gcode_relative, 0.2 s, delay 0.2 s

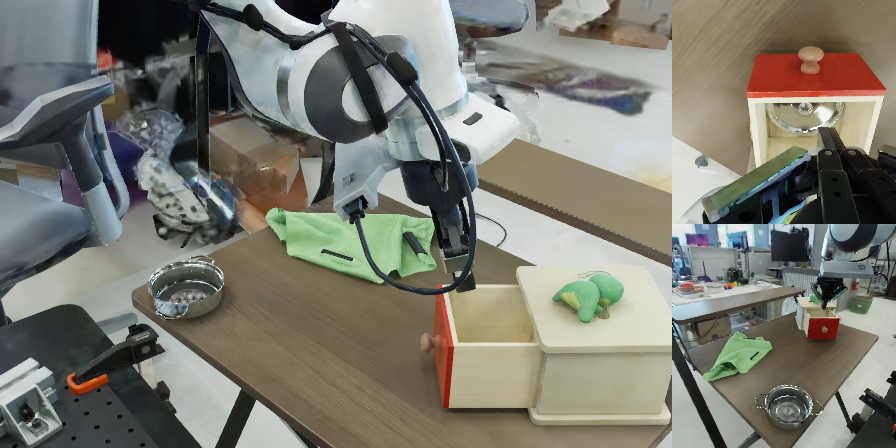R 637 -49 138, 21 -15 -97, 57 82 -1, 1. Camera 97 -582 649, 49 71 -51, 82 -57 0

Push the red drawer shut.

G91 G1 X-9.4 Y7.4 Z-31.5 A-0.1 B-0.2 C0.0 S0.0
